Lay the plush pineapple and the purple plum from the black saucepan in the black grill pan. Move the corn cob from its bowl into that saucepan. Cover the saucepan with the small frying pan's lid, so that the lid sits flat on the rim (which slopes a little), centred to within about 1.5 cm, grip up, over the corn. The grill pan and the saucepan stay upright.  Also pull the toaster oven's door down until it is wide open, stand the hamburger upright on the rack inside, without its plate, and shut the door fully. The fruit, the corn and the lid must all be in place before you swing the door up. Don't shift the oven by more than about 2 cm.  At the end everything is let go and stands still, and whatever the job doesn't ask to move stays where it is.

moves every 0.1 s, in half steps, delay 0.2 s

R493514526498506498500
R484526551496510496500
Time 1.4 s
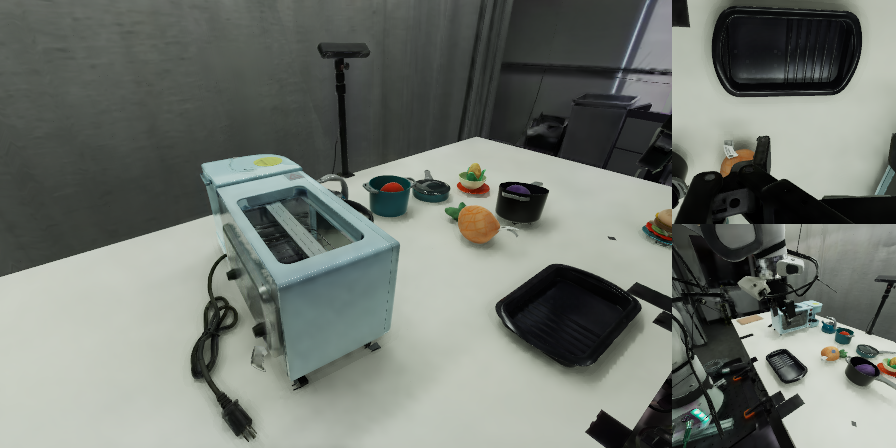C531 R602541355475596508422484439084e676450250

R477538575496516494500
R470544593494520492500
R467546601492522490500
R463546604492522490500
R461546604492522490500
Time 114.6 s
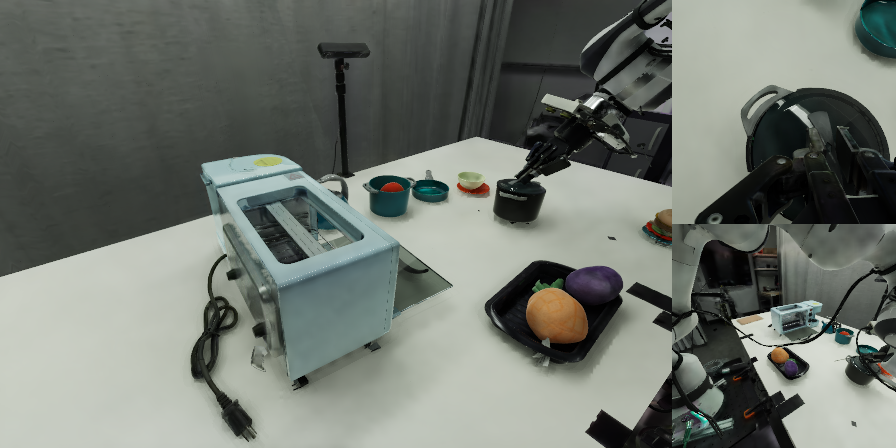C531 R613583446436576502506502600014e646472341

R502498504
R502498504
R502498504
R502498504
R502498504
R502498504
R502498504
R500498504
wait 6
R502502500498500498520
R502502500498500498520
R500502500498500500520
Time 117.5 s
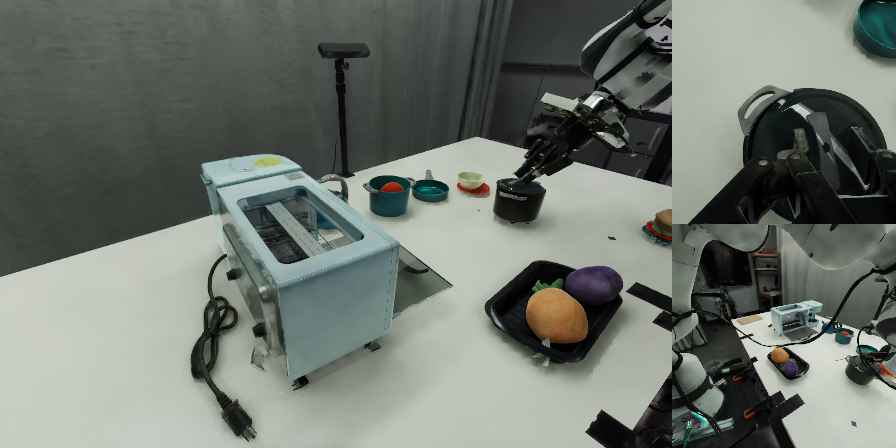C531 R613582446436577502506502600034e646471341

R551430474506518506500
R566446451510530510509
R575464431513540515509
R557480435514534511507
R559492427516536509506
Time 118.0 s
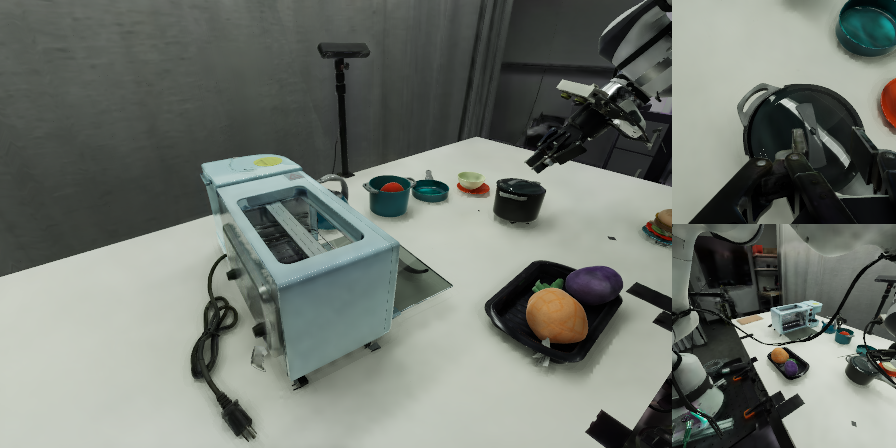C531 R622574446433574511516501599043e649467336

R562494423520540509506
R549494434518532507500
R559494427518534507505
R567492425518540507505
R555492436516532503500
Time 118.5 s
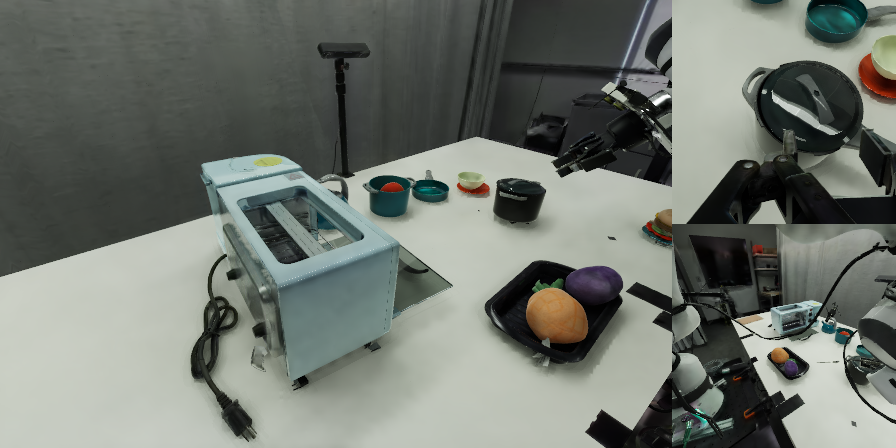C531 R631574439431567529537497593050e652459328

R563494427516536503505
R570494423516540505505
R557494435514532503500
R565496425514536503506
R572496423516540505506
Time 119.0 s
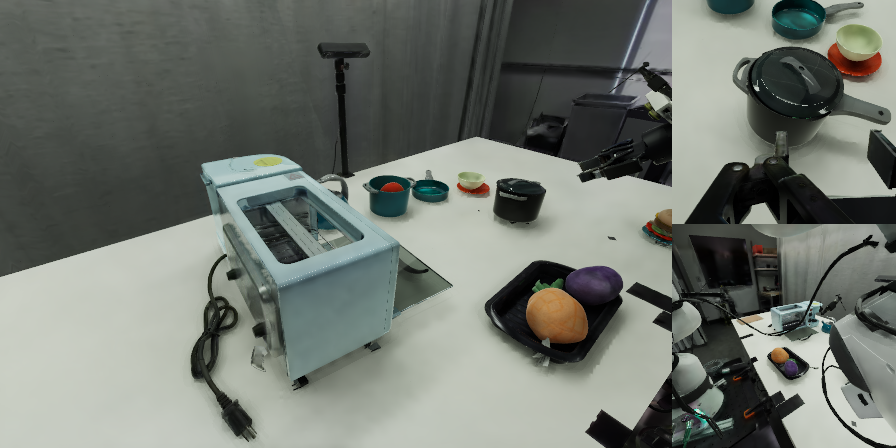C531 R642574431435558549557495582059e655454321

R559496433512532501500
R565498425512536503505
R570494421514540505505
R555494430512532503500
R562496423514534505505
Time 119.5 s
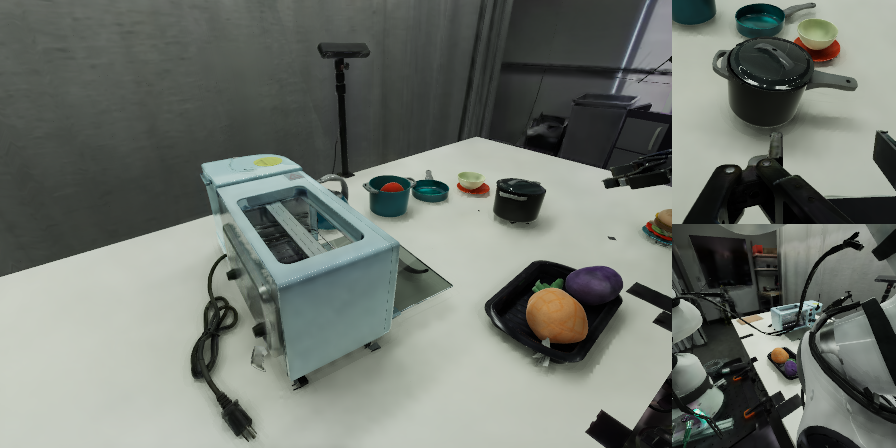C531 R652575425444551565573494568071e657451315

R566494421516538507506
R553494430514532505505
R561498427514534505505
R565502425514536505500
R563502429512534505500
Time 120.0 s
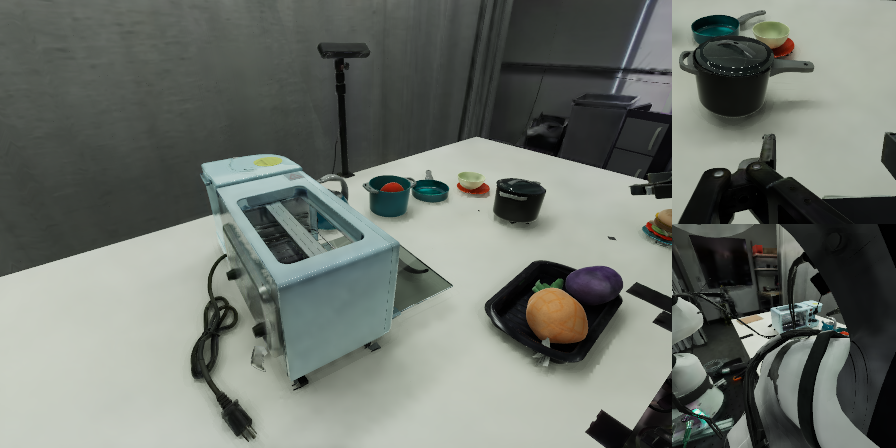C531 R664576417456543579586495551078e659449311

R569512425512532505500
R575516427510532504500
R581522428510532504500
R561522439508526500500
R561534443506522498500
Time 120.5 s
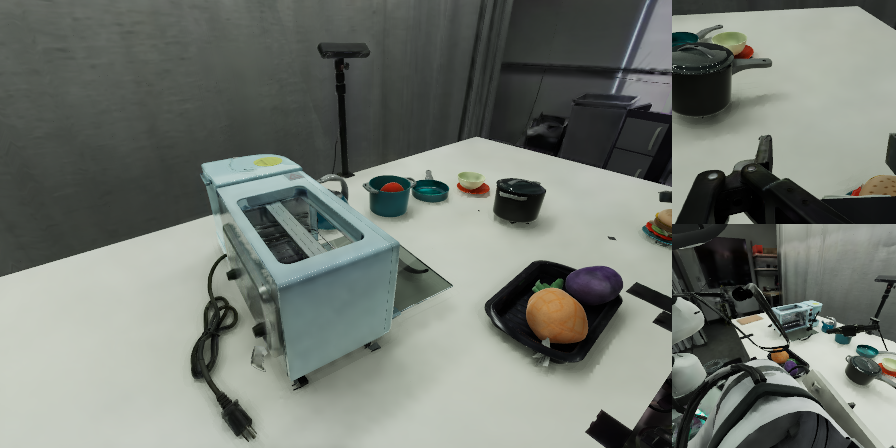C531 R677577409469535588594498534081e662449310

R558540449504520498500
R560544451502520498500
R556544453502518498500
R542536458500514496500
R534532461500512496500
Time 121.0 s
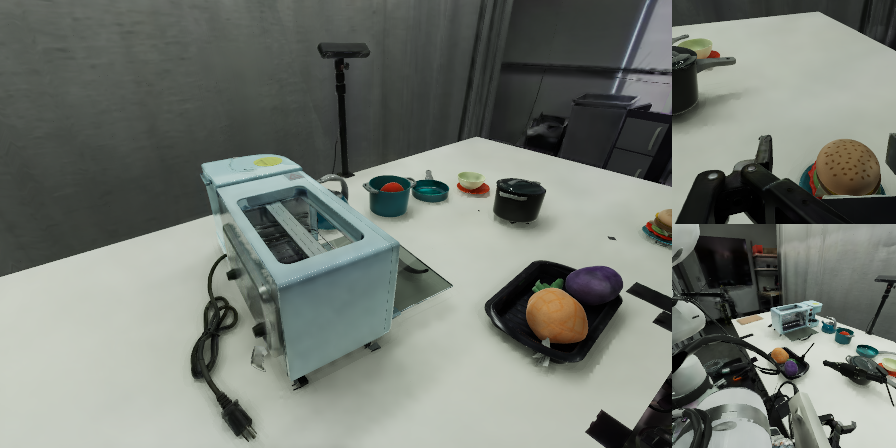C531 R688581404478530593597501523081e666451312

R530528465500512496500
R527526469500512496500
R527524469500510494500
R525524471500510494500
R525522471498510494500
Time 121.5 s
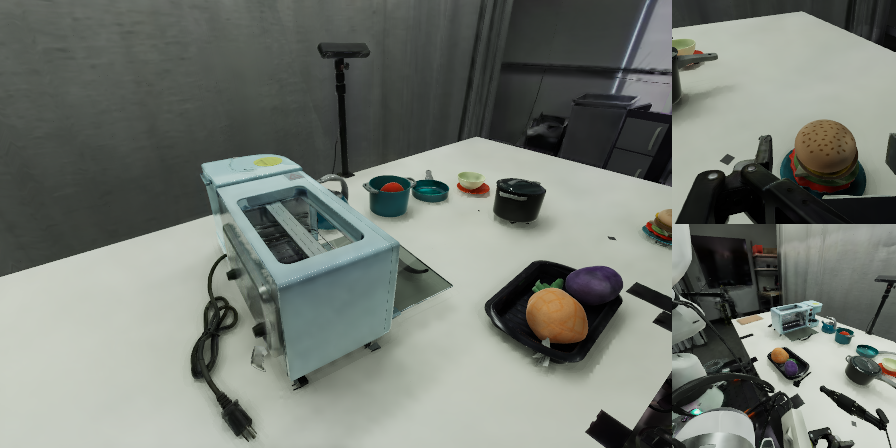C531 R692584401481529594598503519081e669453315

R525524473498510494500
R523522475498510494500
R519518477498508494500
R513518479498506492500
R511516480498506492500
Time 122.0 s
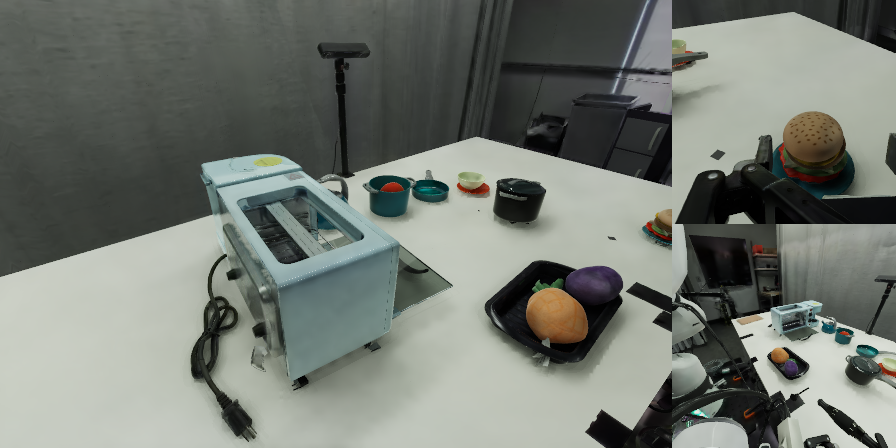C531 R695585400483528595599503517081e670454317

R509514480498506492500
R509514480498506492500
R509512480496506492500
R505512480496504494500
R501508482
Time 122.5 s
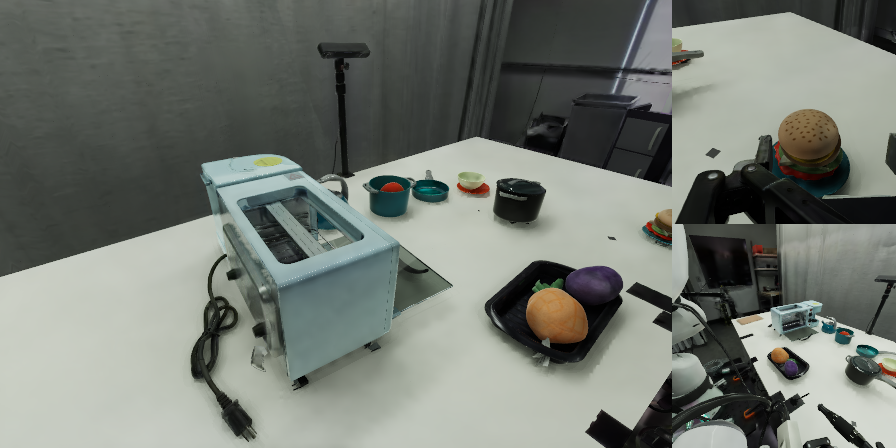C531 R697586400485528595599502516081e671455318

R497504488
R496500494
R496498498
R496496500
R498496502
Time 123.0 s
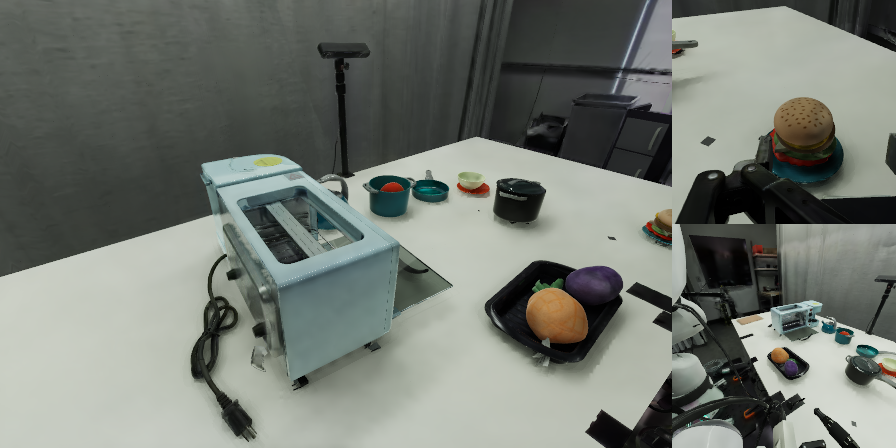C531 R697588397486529595599500514081e671455318

R498496502
R498496502
R498496502
R498496500
hold
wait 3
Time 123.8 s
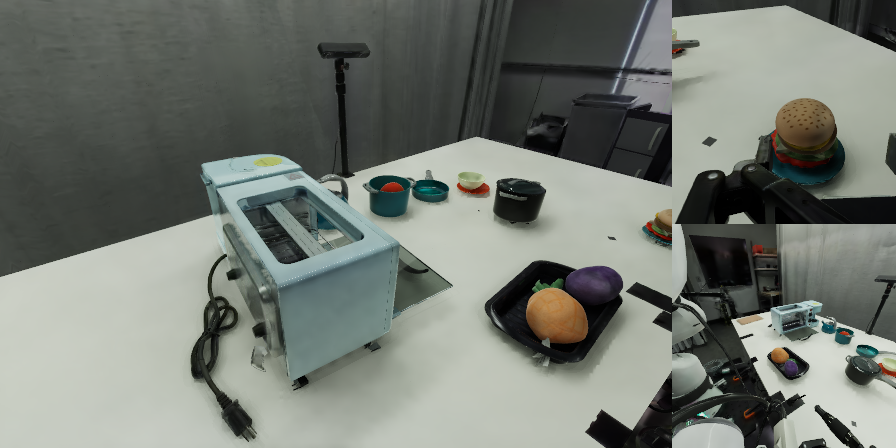C531 R697587397486530595599500515081e671454317

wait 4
R495514520
R490528538500498502500
R483544557500494502500
R479560571500492500500
R483566573500492502500
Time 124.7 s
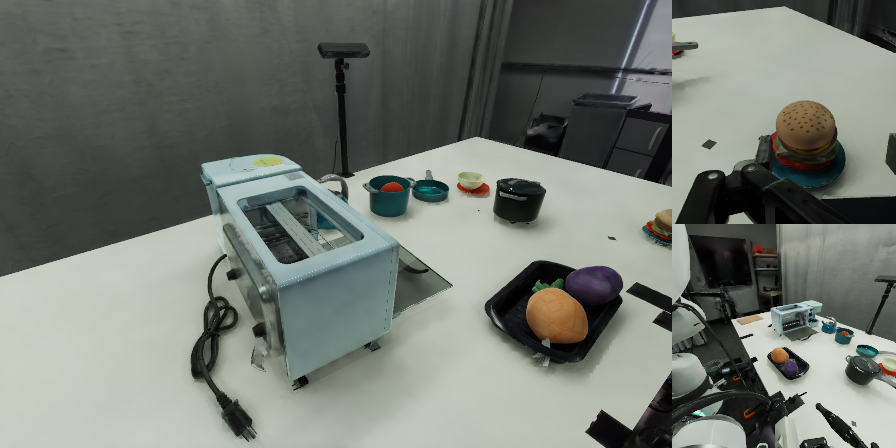C531 R695587399487529595599500514081e670455319

R485568569500494502500
R491560564
R493552560
R495544558
R493540558
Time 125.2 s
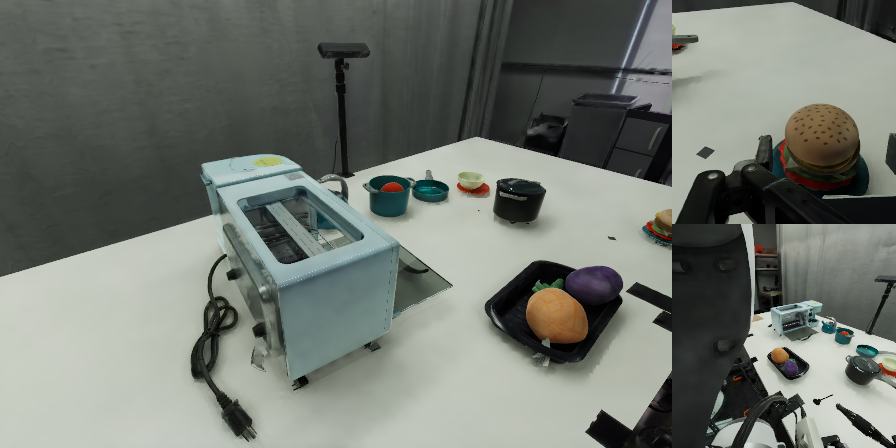C531 R692594410484530594599499517081e670461327

R494540554
R494540552
R496538538
R499534526
R499530518
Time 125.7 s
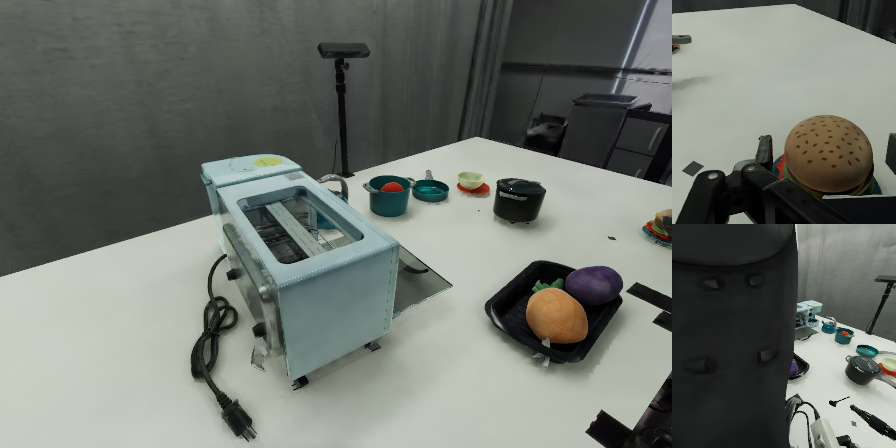C531 R691596417484528595598498517081e669464331

R501528514
R500524510498500502460
R500518508498500502460
R502510504500500502460
R502502500500500500460
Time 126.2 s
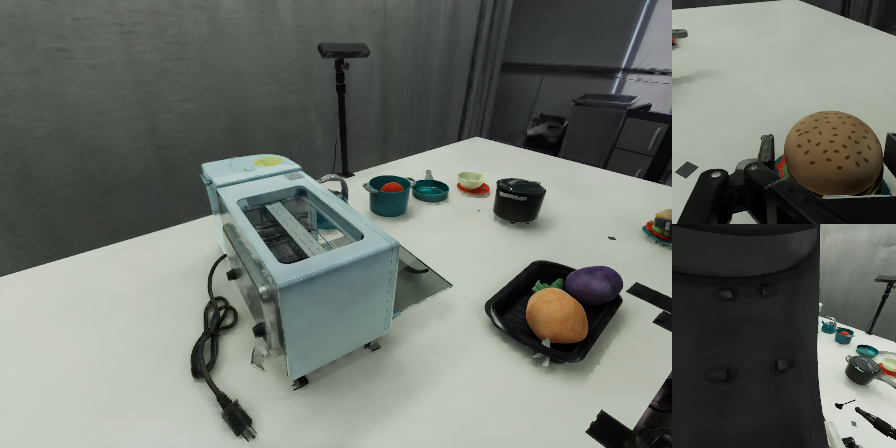C531 R691599419483529594598500518070e669467334

R502502496500500500460
R502502494500500500460
R502502494500500500460
R502502494
R500502494
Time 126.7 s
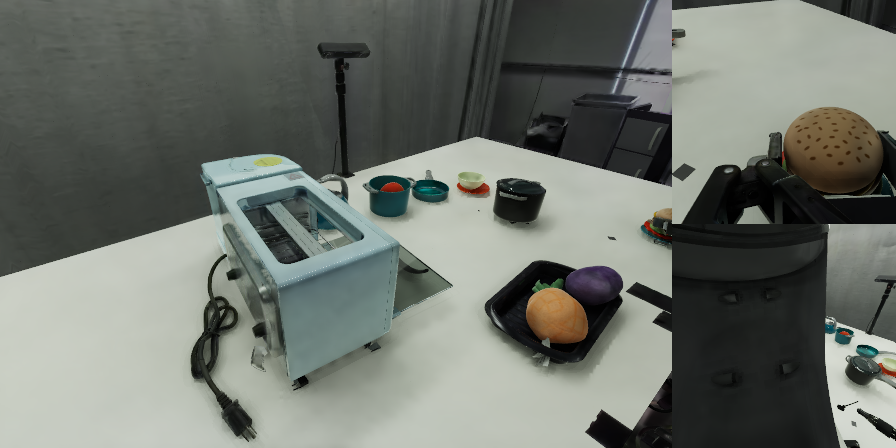C531 R691599420483529594598500517068e670467334

R500502494
R498502496
R498474496
R498446496
R492408492
R485372487
R477354483
R471350477
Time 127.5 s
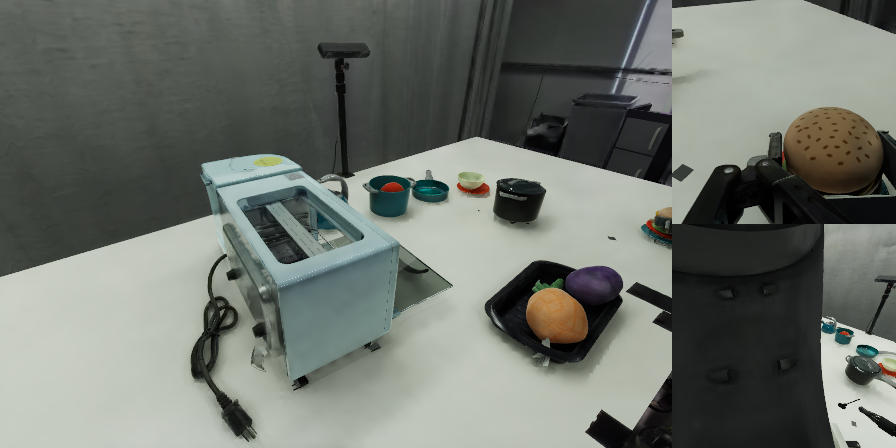C531 R692596420484530594598500517068e669464331

R469384477
R471418481
R475448485
R478466489
R482472491
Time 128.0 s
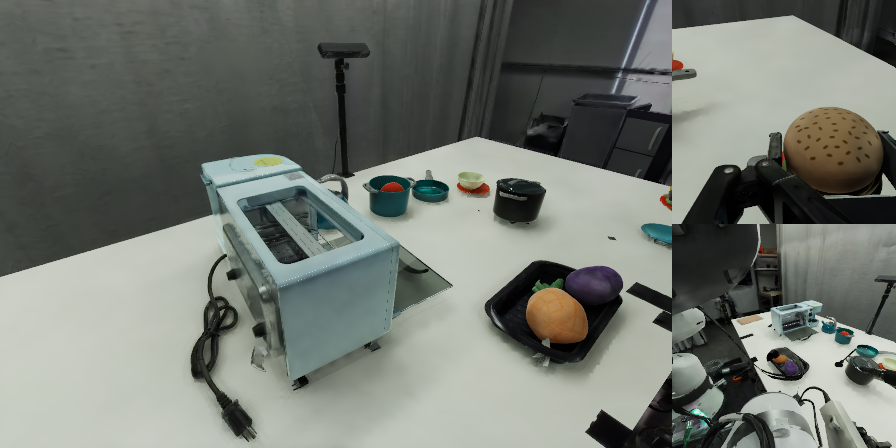C531 R690581418485530594599499516068e666454319

R484470495
R486470497
R490474498
R494484498
R500494496
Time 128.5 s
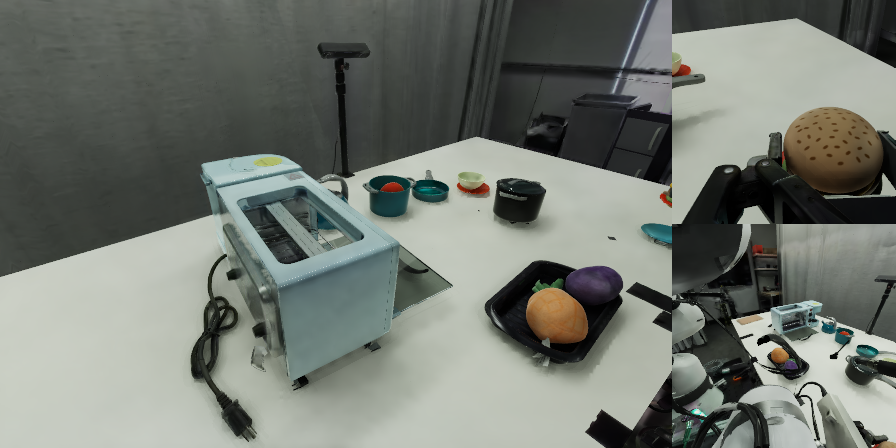C531 R688578418483529594598500518068e664453317

hold
R502506500
R502506502
R502506504
R502506504
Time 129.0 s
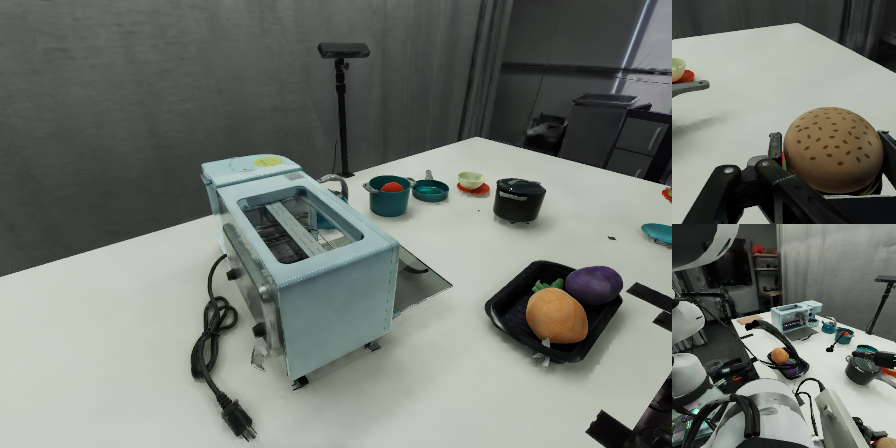C531 R688577417483529594598500517068e664452315

R502506504
R502506504
R502506504
R502506504
R502506504
R502504504
R502504504
R502502504
R502500504
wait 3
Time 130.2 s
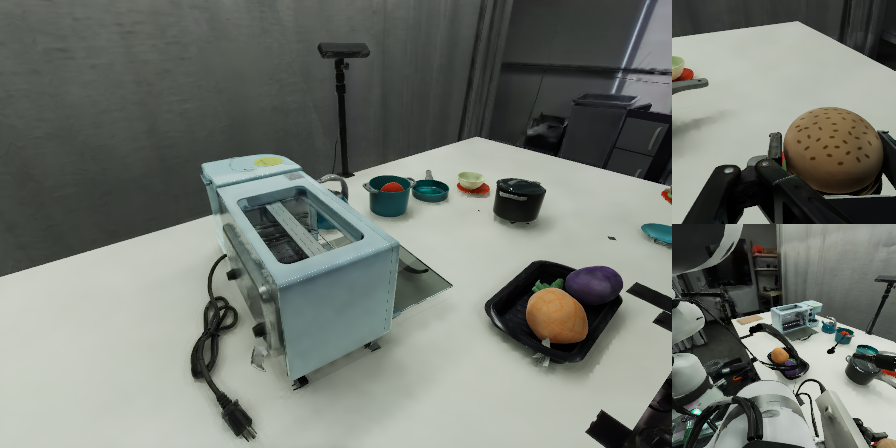C531 R688577417483529594598500517068e664452316

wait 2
R470494495500488500490
R442490491500478500490
R418482488500470500490
R405474486502466502490
R405466484502466502490
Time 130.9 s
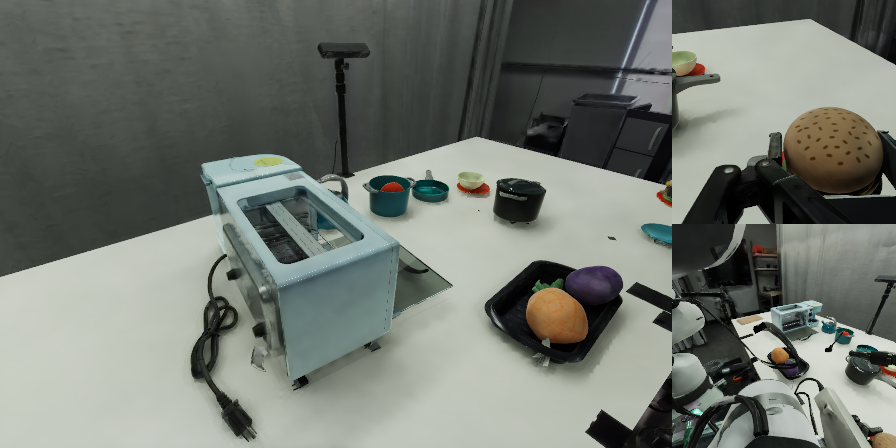C531 R683578417476531592597499526067e663452315

R399458481504464504490
R397456477504464504490
R399456475504466506490
R397456473504466506490
R393456471504464506490
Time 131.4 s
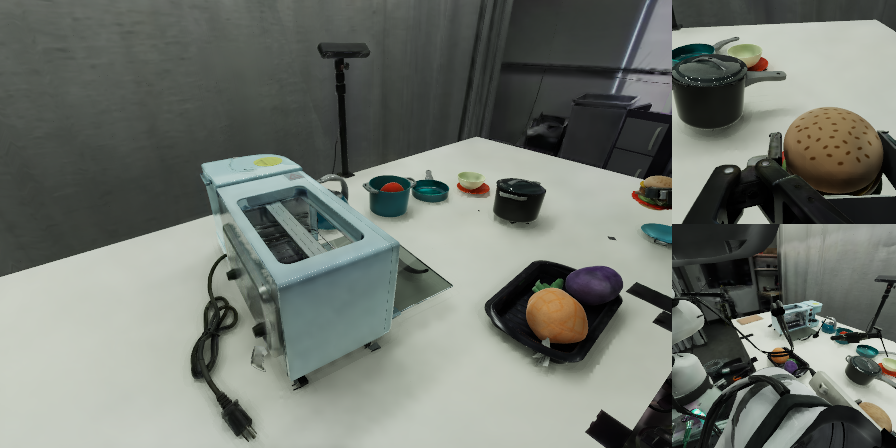C531 R666576415455532583588499547067e662451314

R397458469504464506490
R395458469504464506490
R395458469504464506490
R397460471504466506490
R397462473504466506490
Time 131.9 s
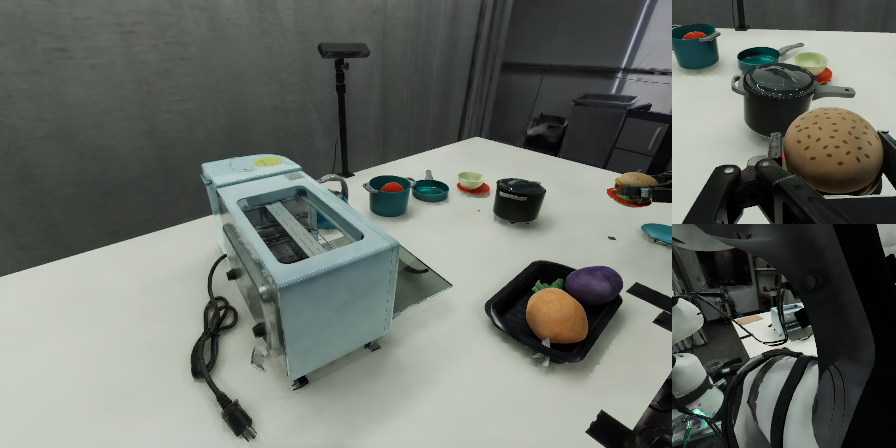C531 R648572412437532571575499567067e659449312

R395462475502464506490
R397464475502464506490
R397466477502464506490
R395468479502464506490
R395470477500464506490
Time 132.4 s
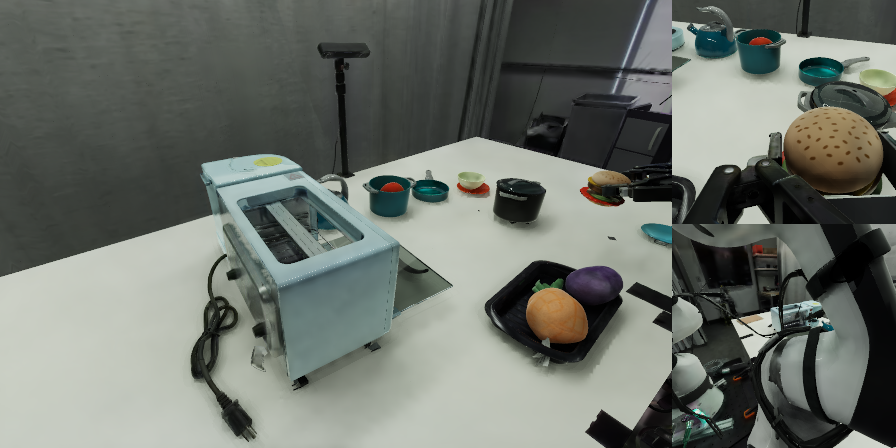C531 R630570409423532555558499582067e656449311

R423476482500474506490
R423480484500474506490
R419484482500474506490
R407486480500468506490
R427490485500476506490
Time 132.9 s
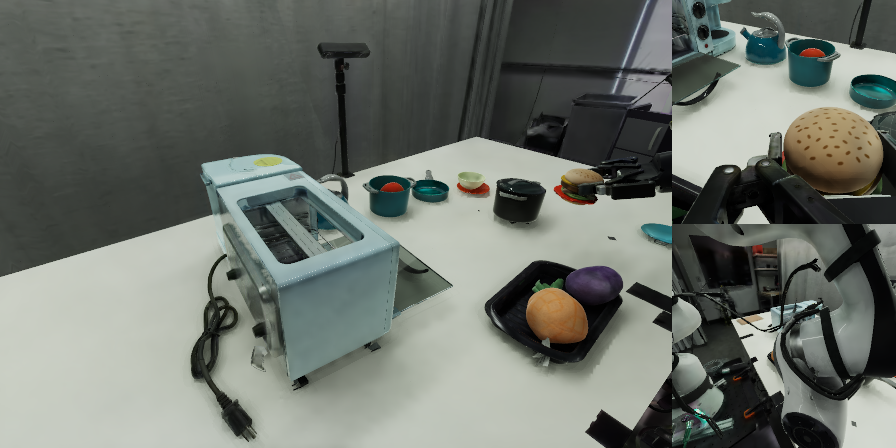C531 R615567406414531540542499591067e654449312

R423494486498474506490
R419496484498472506490
R407498484498468506490
R427496487498476506490
R423498486496476506490
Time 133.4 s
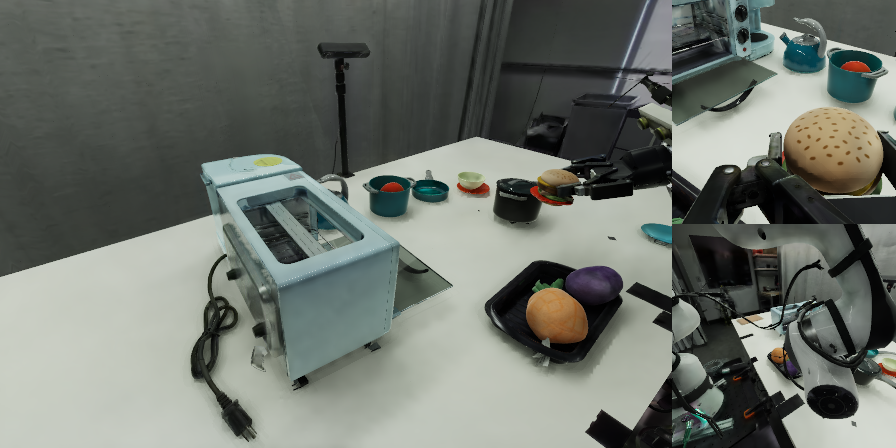C531 R600567403409532525526498597067e651450314

R419498484496474506490
R409498482496468506490
R427498487498474506490
R425498487498474506490
R421498486496472506490
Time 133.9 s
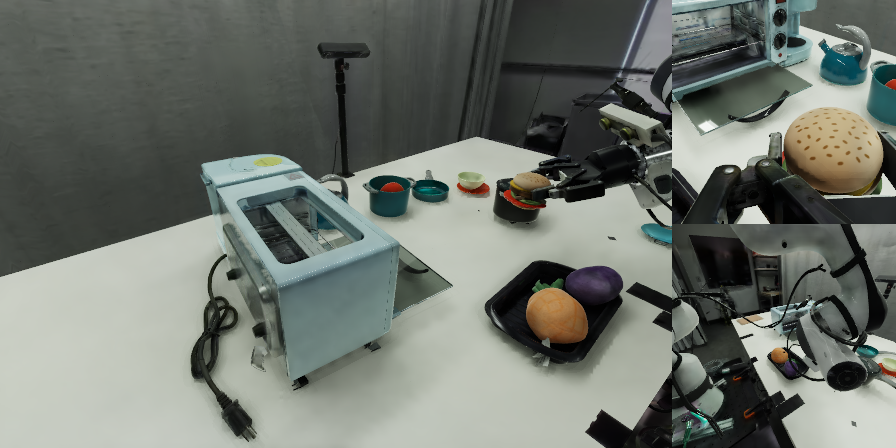C531 R585567400406532510510499599067e647452319

R411498482496470506490
R429498487496476506490
R423500486496474506490
R421500484496472506490
R411498482496468506490
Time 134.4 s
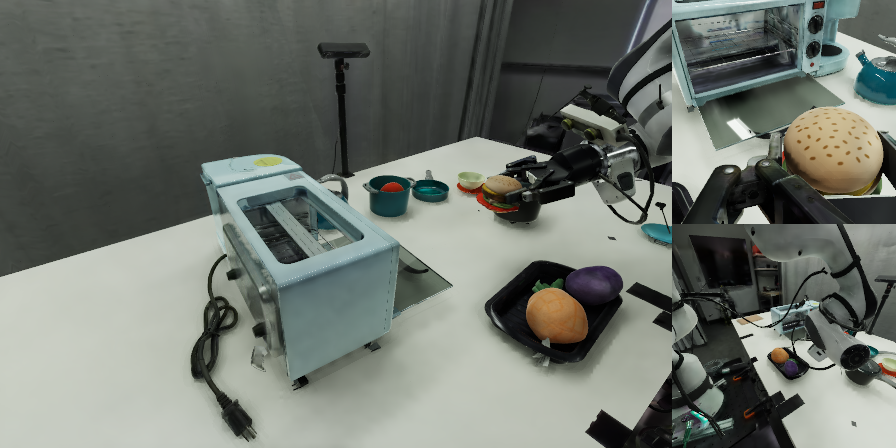C531 R571568398405532496496498600067e643456323

R429498487496474506490
R425500485494474504490
R423500484494472504490
R413500482494468504490
R431498487496474504490
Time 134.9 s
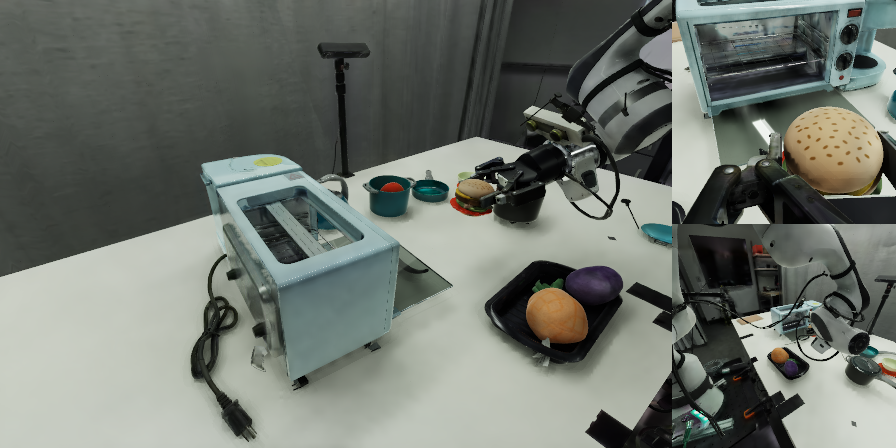C531 R557568396407531481480499598067e638460328

R427500485496474504490
R423502482494472504490
R413502480494470504490
R431502485494476504490
R429504481494478504490
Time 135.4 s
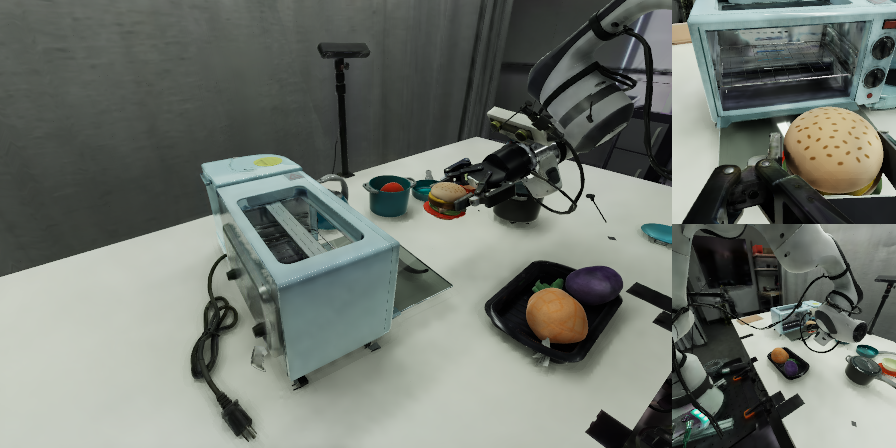C531 R543569393411532467465498594067e633465333

R427506475494478504490
R417506468494478504490
R435504473494482504490
R433506467494486502490
R439508467494490502490
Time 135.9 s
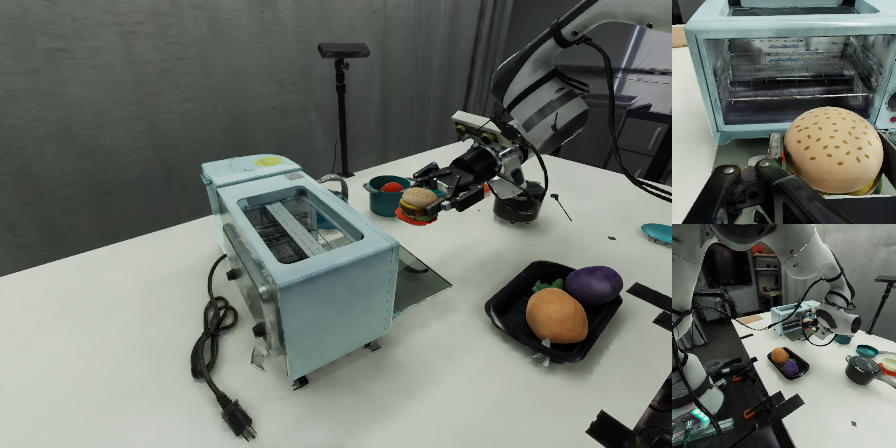C531 R529570390415531457455498589067e628471336

R442508465494494502490
R443510469496496500490
R455508478
R461506484
R466504488
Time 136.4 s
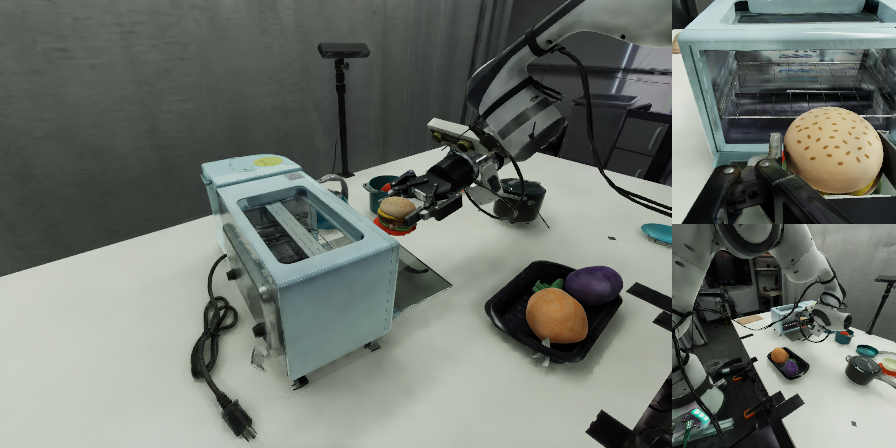C531 R519572384417530453450499587067e623474337

R470504491
R472504491
R472504491
R472504491
R472502491
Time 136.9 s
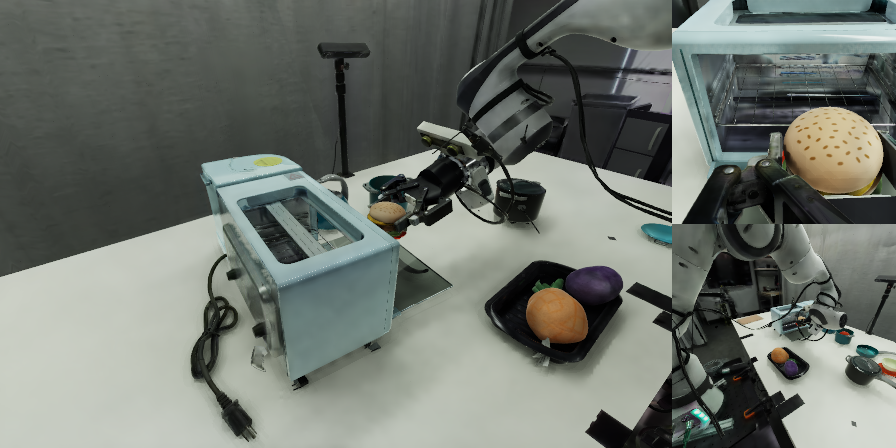C531 R515573381417530452450499586067e621475337

R474502491
R480502493
R486500497
R490500500
R490500500
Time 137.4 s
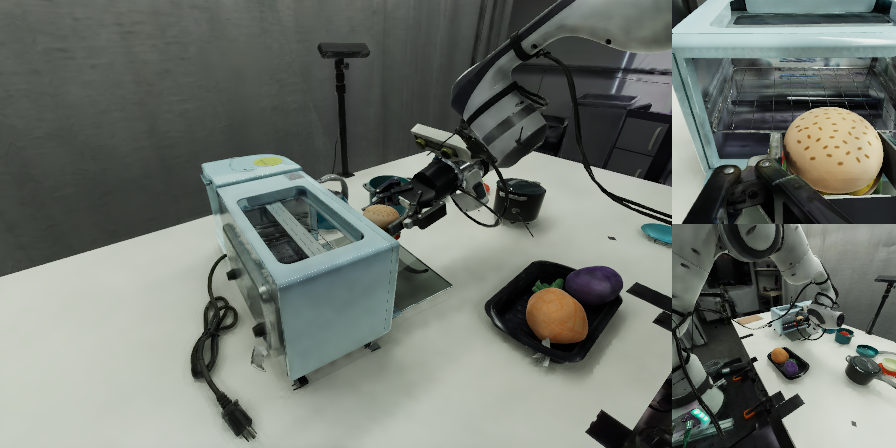C531 R512573380418530452450499586067e620475337

R490500500
R492500500
R494502500
hold
hold
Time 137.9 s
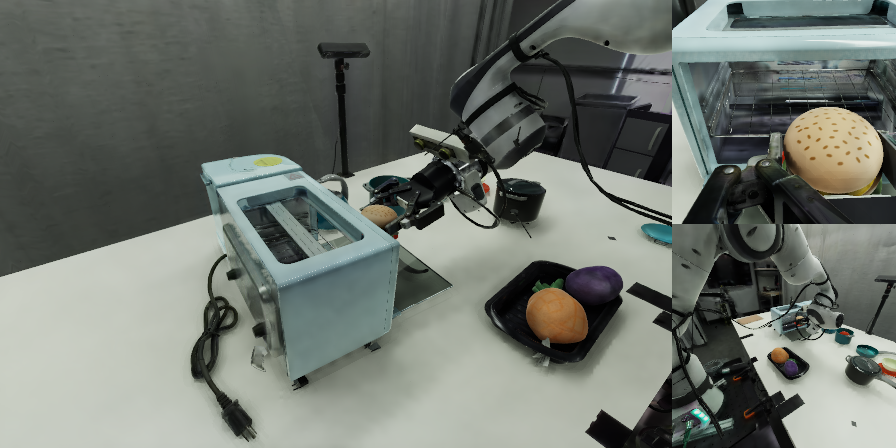C531 R511573380417529453451500587067e620476337

hold
hold
hold
hold
hold
hold
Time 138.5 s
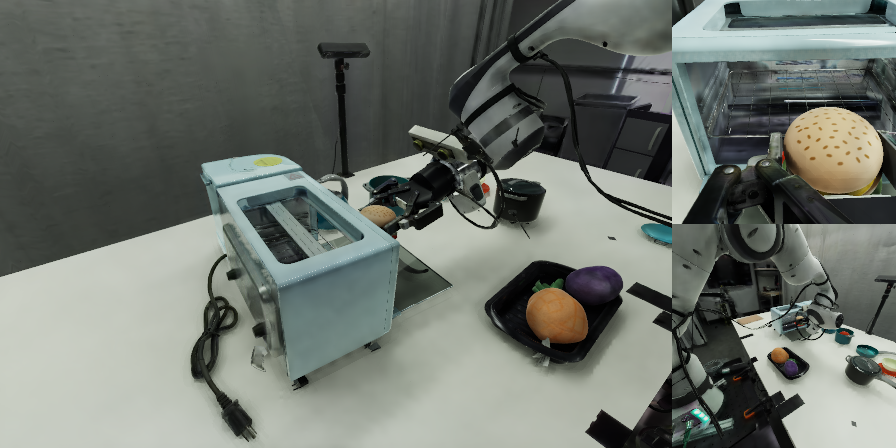C531 R511573380417529453451500587067e619476337

R479500485
R455500472
R436502459
R422506452
R422506454
R426504461
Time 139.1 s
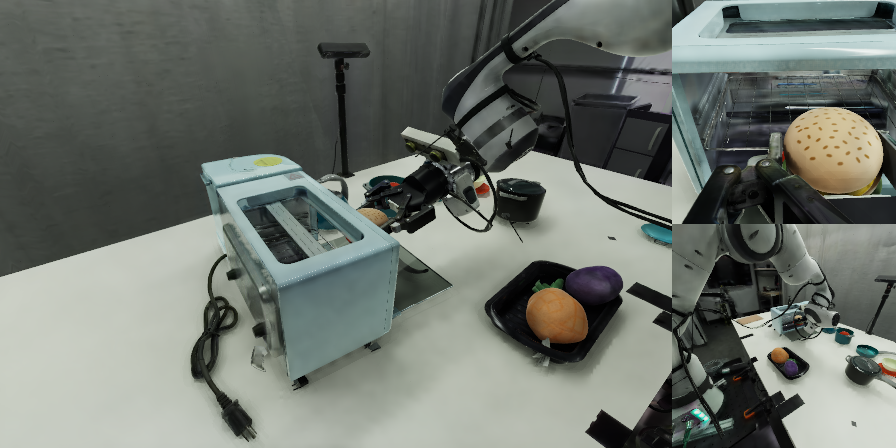C531 R504573375417529453451500587067e616476335

R432504465
R435502469
R437504471
R439504473
R457510482
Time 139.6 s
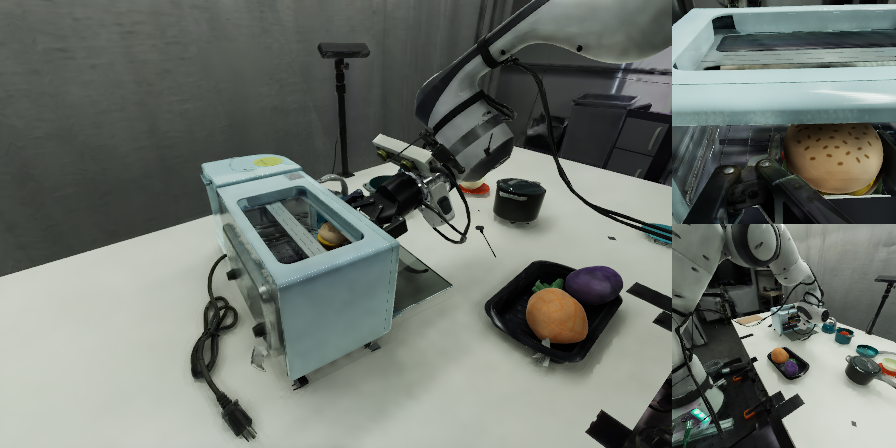C531 R491574367417530453450500587067e611478333

R472516491
R486514499
R494508506
R496504506
R498504504
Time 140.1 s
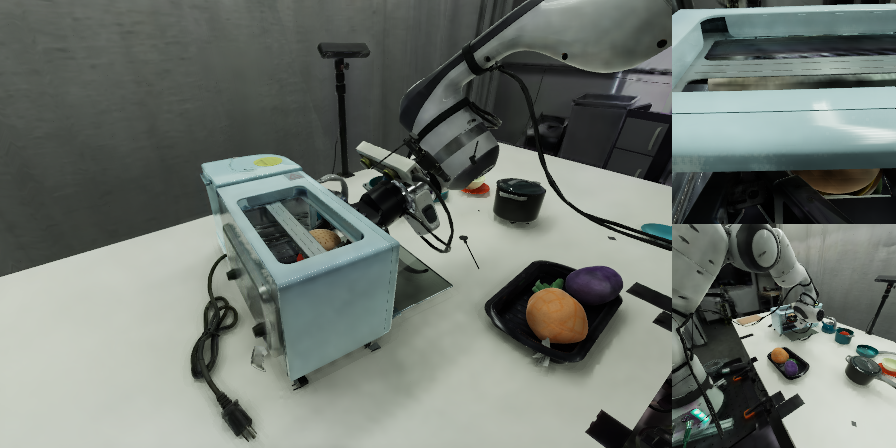C531 R485576364417530453450501587067e608480333

R500504502500500502516
R500504502500500502516
R500504502500500502516
R502502502500500502511
hold
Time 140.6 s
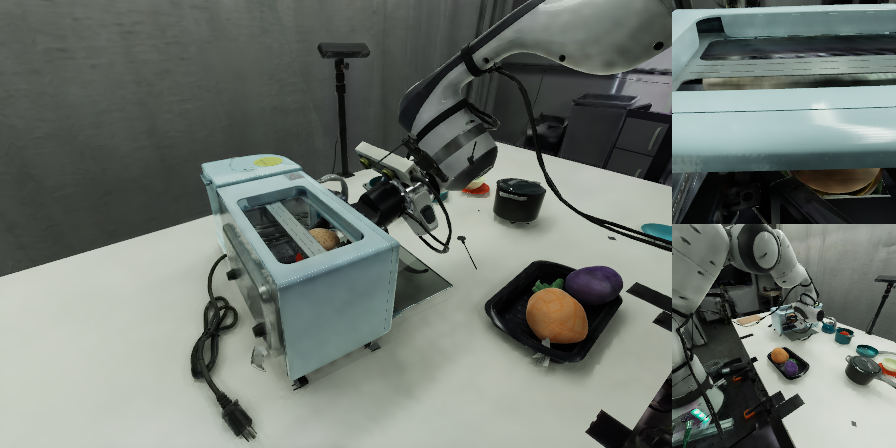C531 R485576365417529453451501587081e608481333

R502496500
R502496498
R502498498
R502498496
hold
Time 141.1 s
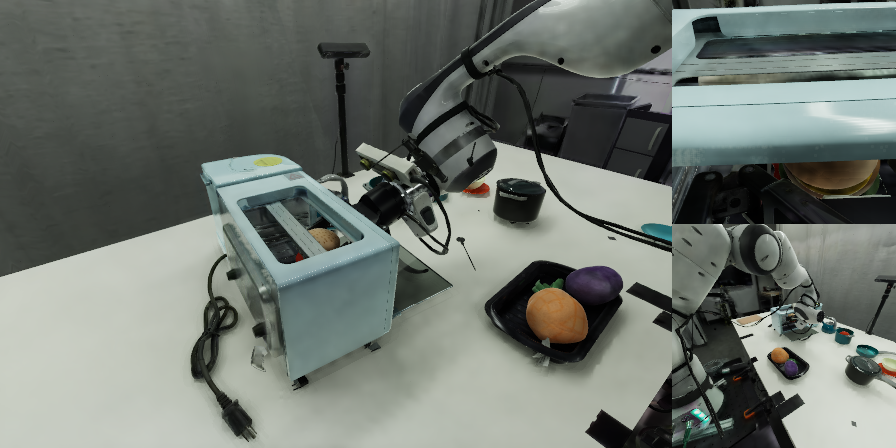C531 R485576365416529453451501587083e608482334

hold
hold
R524498509
R545498522
R567496533
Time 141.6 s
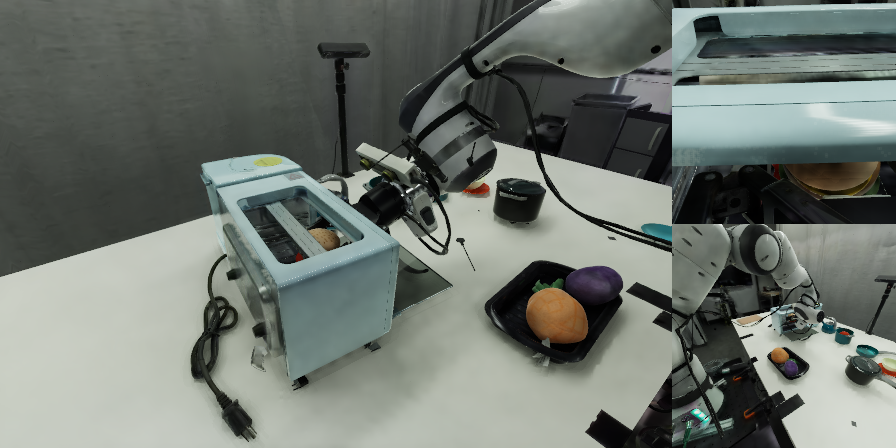C531 R485576365417529453451500587083e609482334

R580492538
R593488534
R601486533
R579484516
R577482514
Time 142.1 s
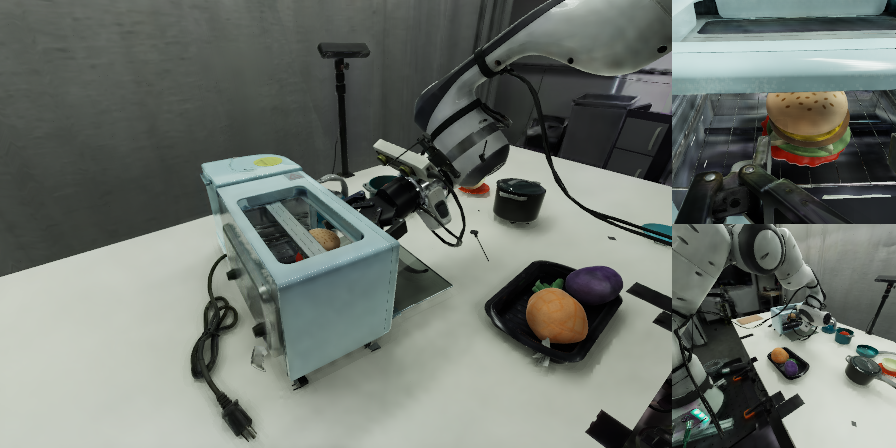C531 R496577375416529454452499588083e613481337

R572484509
R572484509
R568484509
R556484503
R548486498
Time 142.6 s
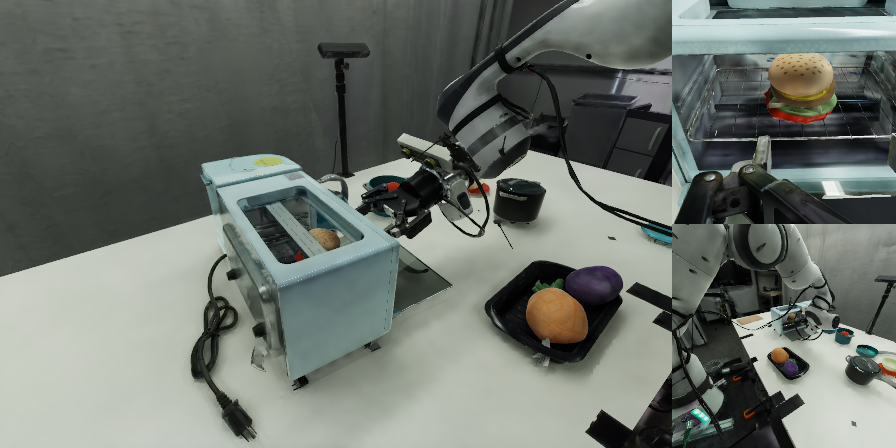C531 R507577381416529454452499588083e618480339

R542486496
R538486494
R536486494
R534484494
R534484492
